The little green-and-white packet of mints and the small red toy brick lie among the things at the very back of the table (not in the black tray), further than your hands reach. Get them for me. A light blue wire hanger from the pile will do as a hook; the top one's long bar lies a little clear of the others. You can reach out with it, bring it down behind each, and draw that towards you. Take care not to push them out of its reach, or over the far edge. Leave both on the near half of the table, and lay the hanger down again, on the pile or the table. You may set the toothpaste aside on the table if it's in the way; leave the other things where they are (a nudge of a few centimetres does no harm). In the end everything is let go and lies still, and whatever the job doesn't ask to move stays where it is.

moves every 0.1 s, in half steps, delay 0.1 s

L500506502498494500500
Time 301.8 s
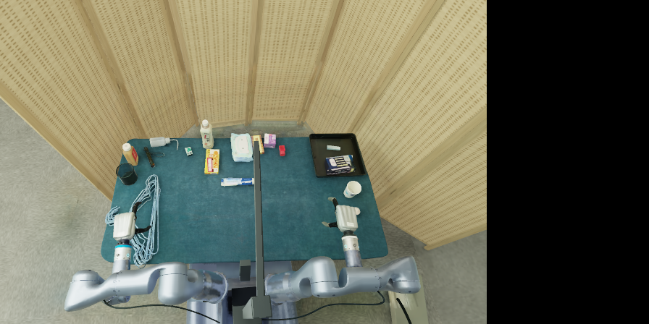C561 R602799356440565547527461588094e630729280 L401794349538568563464448578097e390726273

L500510502496486499500
L501518504491476496500
L499526504489468496500
L499532506486462495500
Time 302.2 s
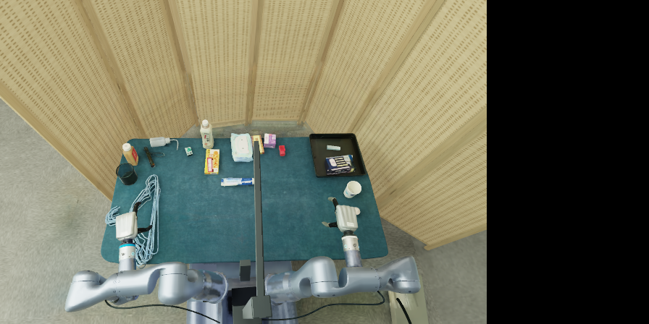C561 R602799356440565547527461588094e630729280 L401797350528572564453452574097e391729273

L499536506485456495500
L500534508485454495500
L502534510486456493500
L502534508486454493500
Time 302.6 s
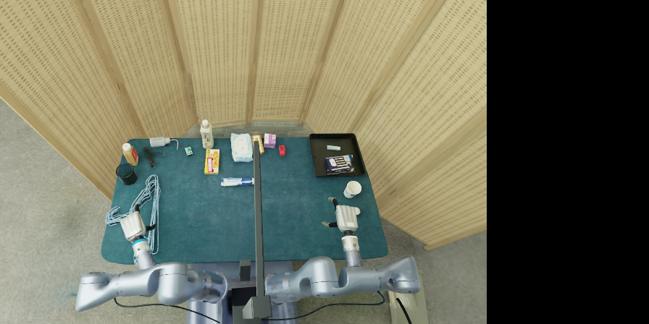C561 R602799356440565547527461588094e630729280 L401804351509579561431461561097e393742276

L502536508485454495500
L504536509486454493500
L504536509486454495500
L504538507485456495500e574590546
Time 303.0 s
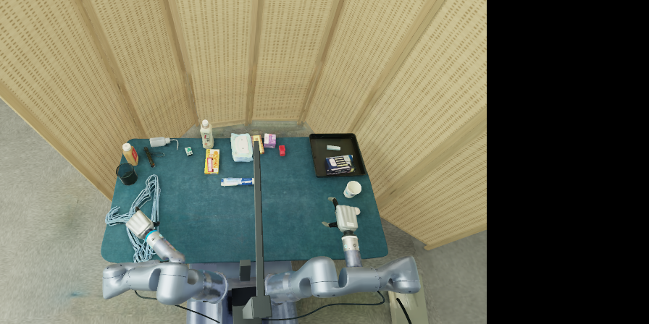C561 R602799356440565547527461588094e630729280 L400812353492585552414468539097e403760286

L504536507485456495500e580580545
L504536507486454495500
L506536509485454497500
L506536509485456497500
